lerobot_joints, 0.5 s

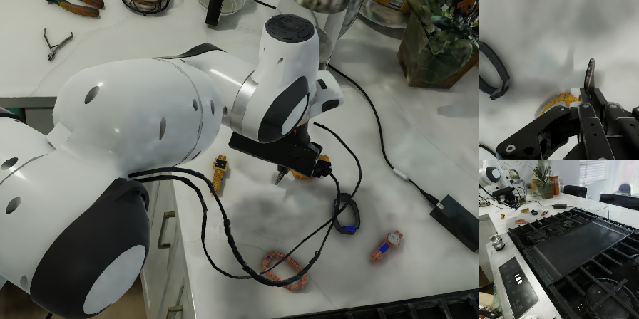R joints 7 25 -5 -97 -8 134 -7, 721 9 57, 20 -15 -97, -23 95 -19, 9. Camera 75 -217 869, 56 28 -78, 64 -74 20
{"j1.pos": 7.4, "j2.pos": 25.2, "j3.pos": -5.2, "j4.pos": -96.7, "j5.pos": -8.4, "j6.pos": 134.2, "j7.pos": -7.0, "grip.pos": 10}

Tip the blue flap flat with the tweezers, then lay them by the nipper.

{"j1.pos": 20.4, "j2.pos": 23.9, "j3.pos": -4.6, "j4.pos": -93.5, "j5.pos": -8.3, "j6.pos": 121.9, "j7.pos": 23.2, "grip.pos": 0}
